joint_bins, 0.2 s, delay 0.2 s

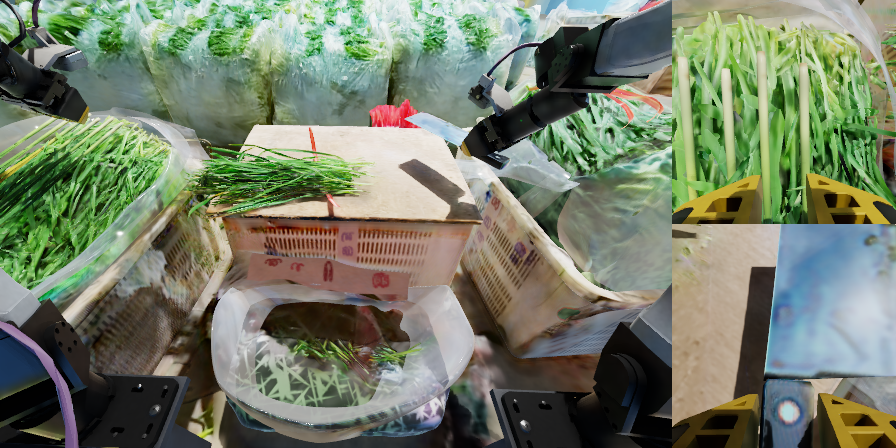R joints -5 108 79 -29 -27 -35, 467 -268 122, 51 41 -76, 62 -79 -1, 25. L joints 32 114 108 -58 16 40, 430 516 188, 49 -1 -87, -18 -98 -9, 18. Camera -73 -1 404, 72 2 -69, 4 -100 0

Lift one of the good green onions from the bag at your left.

119 125 134 119 131 127 0 128 128 128 128 128 128 49
